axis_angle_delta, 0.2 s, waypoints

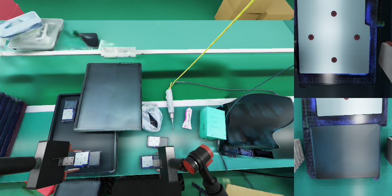R 380 -56 17, 0 26 -97, 100 2 0, 70. L 408 309 154, 1 -34 -94, -100 -1 0, 65. Camera 424 23 763, 40 -4 -91, -4 -100 3

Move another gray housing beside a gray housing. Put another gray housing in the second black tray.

right position: 0.0 0.0 0.0; rotation: -0.27 0.10 -0.96 0.1
left position: 0.3 6.2 -1.0; rotation: -0.02 -0.01 1.00 0.9; gripper: 2.4
